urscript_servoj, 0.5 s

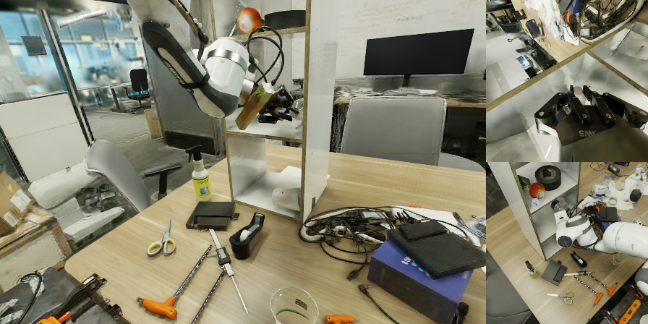R joints 5 35 -1 -93 -89 145 53, 819 -28 378, 67 -55 -49, -3 64 -77, 25. Camera 118 -332 563, 74 54 -41, 56 -83 -7
servoj([0.0841, 0.6142, -0.0167, -1.6202, -1.5598, 2.5314, 0.9280])
rq_move(174)

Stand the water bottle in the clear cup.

servoj([0.0910, 0.5995, -0.0259, -1.6414, -1.5629, 2.5285, 0.9400])
rq_move(254)
